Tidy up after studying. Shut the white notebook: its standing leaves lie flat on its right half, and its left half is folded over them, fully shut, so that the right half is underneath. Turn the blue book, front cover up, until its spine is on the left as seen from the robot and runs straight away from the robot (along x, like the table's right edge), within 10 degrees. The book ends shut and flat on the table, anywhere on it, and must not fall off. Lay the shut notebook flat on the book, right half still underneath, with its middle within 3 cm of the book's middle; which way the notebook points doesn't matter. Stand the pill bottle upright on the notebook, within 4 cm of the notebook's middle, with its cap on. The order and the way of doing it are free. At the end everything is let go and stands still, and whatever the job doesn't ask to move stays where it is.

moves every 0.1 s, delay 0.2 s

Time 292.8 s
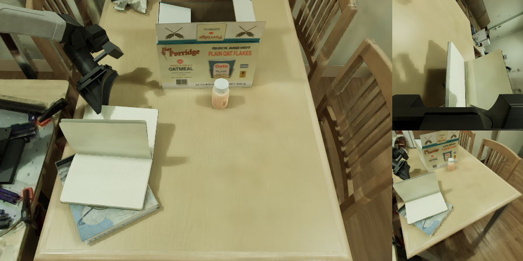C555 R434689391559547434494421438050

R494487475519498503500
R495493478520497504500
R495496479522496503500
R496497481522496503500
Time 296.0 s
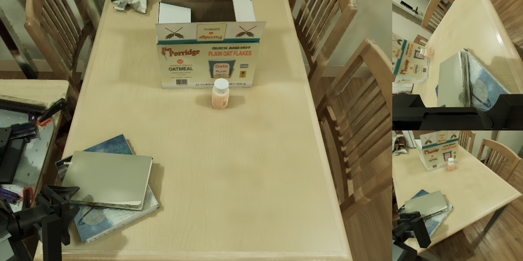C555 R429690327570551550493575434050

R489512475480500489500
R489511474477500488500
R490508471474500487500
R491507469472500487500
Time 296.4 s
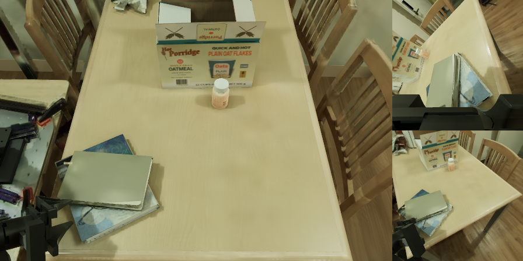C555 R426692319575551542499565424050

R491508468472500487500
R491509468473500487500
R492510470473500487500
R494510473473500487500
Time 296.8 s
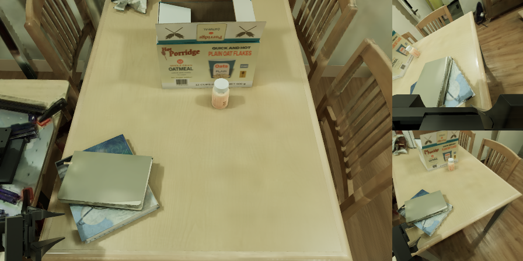C555 R423693311582549529505544411050

R499515480475500487500
R503517484477500488500
R505516488481500491500
R506514490485500493500
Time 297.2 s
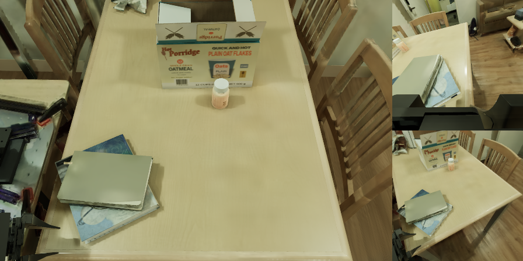C555 R420697305588545517507523403050

R506511492488500494500
R505513496491500496500
R503515501495500497500
R502517503497500498500
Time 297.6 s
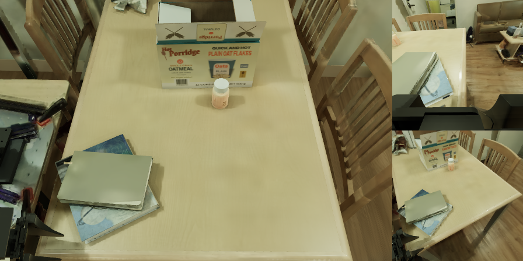C555 R422700302591541510508508401050

R502519505498500499500
R502520506
R502518506500500500500
R500515506
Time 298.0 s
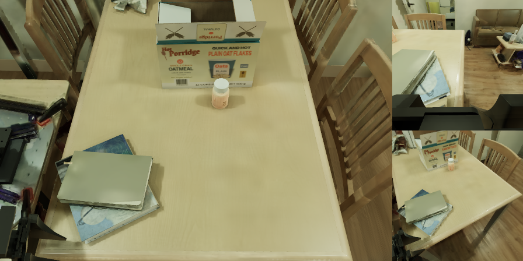C555 R423702301592538508508502400050

R499512506
R498512506
R498512507
R498512507503501502500
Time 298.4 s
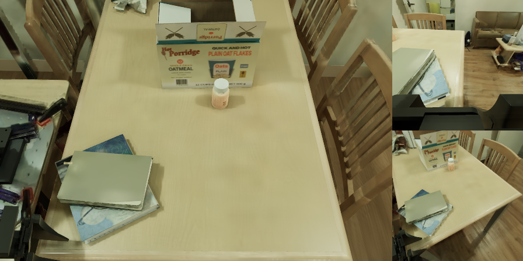C555 R424703301593537507508499400050

R497512507503501502500
R498508504
R499504500
R500501498
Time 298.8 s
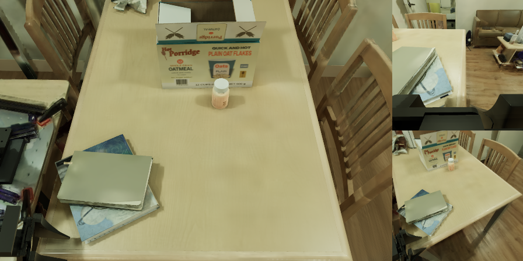C555 R423706302592538508508502400050

R500500498
hold
hold
hold
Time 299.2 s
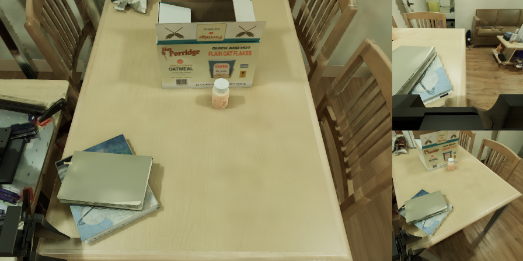C555 R423706302592538507507502400050

R505500503500499500500
R511500507500497500500
R516500509500496500500
R518500508500496500500
R520499503500497500500
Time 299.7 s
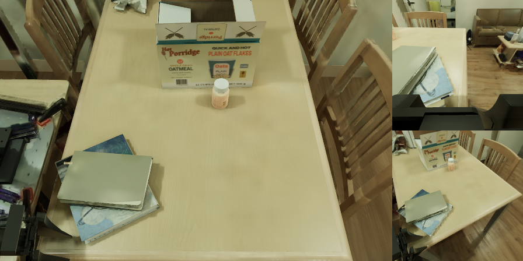C555 R425707304592539509509502400050

R522497498499497499500
R527494494498496499500
R531494495498494498500
R537494500498490498500
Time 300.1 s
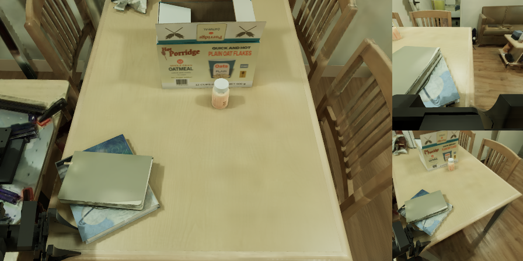C555 R430708307591539514513504401050

R540494504499488498500
R542495509499485499500
R543495513500484499500
R543495518501482499500
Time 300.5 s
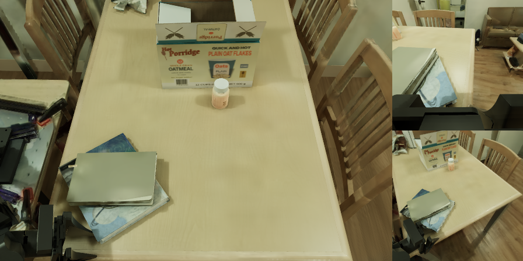C555 R440708305590540520521502402050

R543496522501481499500
R542496525502480499500
R541496529503480499500
R539496533504479499500
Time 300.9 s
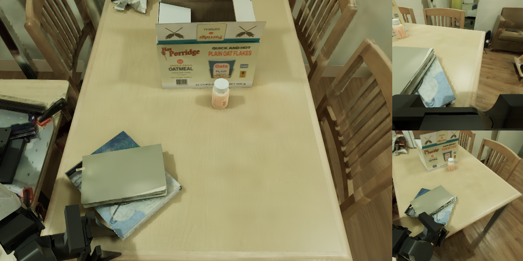C555 R454708307586541531534500406050

R537496536504479499500
R535496539505479499500
R534497543505478499500
R533497545506479499500
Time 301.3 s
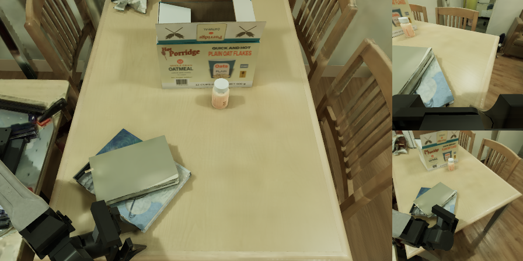C555 R467708311580542543548498413050

R531497548506481500500
R529497550507484500500
R527497551507486501500
R527498553507488501500
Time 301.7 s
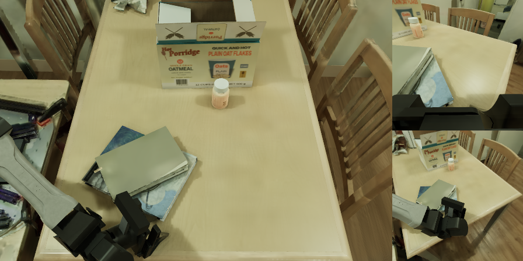C555 R478708317573542554560497420050

R527498553507490502500
R517498542507492502500
R516497540507493502500
R514498536506494501500
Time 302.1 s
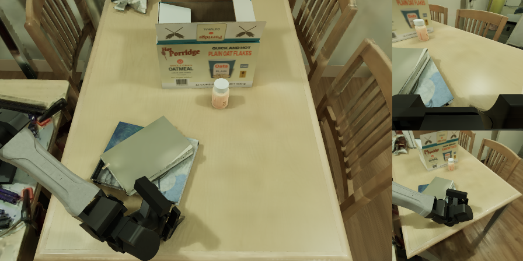C555 R487708327568541560567497426050

R515497535506494501500
R513497531505494500500
R512497531504494500500
R510497530504494500500
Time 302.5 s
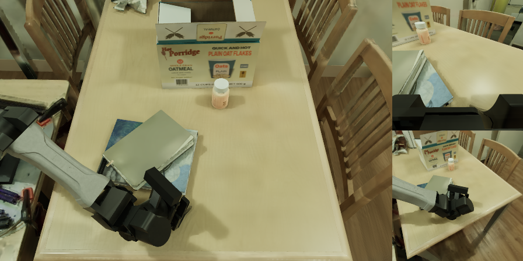C555 R492708335566541563569499428050

R509497528504494500500
R509497527504494500500
R508497527504494500500
R507497527504494500500
